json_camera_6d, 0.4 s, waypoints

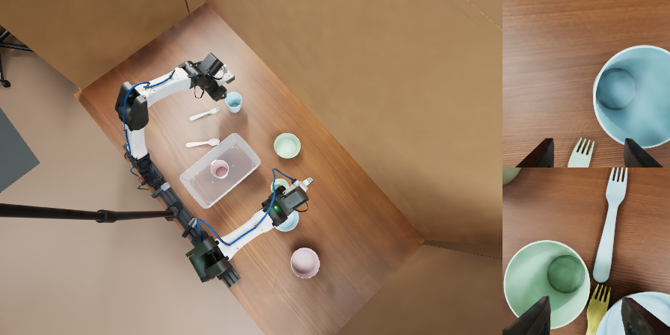R 141 110 1041, 26 -18 95, 70 71 -6, 46. L -132 -330 1153, 34 3 94, 61 75 -24, 43. Camera 1168, 0 -22 -98
{"right": {"position": [0.141, 0.110, 1.041], "rotation": [0.663, -0.681, -0.312, 0.702, 0.710, -0.058], "gripper": 0.046}, "left": {"position": [-0.132, -0.330, 1.153], "rotation": [0.715, -0.659, -0.233, 0.613, 0.752, -0.244], "gripper": 0.043}}

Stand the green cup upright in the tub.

{"right": {"position": [0.151, 0.110, 1.092], "rotation": [0.667, -0.689, -0.283, 0.708, 0.705, -0.049], "gripper": 0.046}, "left": {"position": [-0.132, -0.330, 1.153], "rotation": [0.715, -0.659, -0.232, 0.613, 0.751, -0.244], "gripper": 0.043}}
